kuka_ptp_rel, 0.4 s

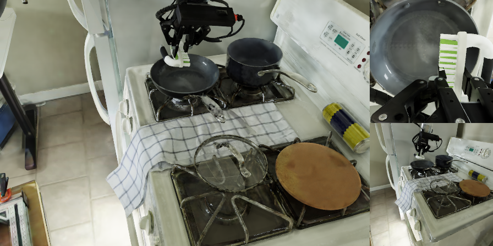R joints 37 24 -19 -85 19 103 -67, 595 286 161, -14 16 -98, -97 17 16, 24. Camera 273 -395 603, 32 65 -69, 90 -44 0

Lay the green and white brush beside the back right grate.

PTP_REL {A1 -0.17, A2 0.02, A3 0.22, A4 0.04, A5 -0.06, A6 0.01, A7 0.04}
GRIP(0.4)
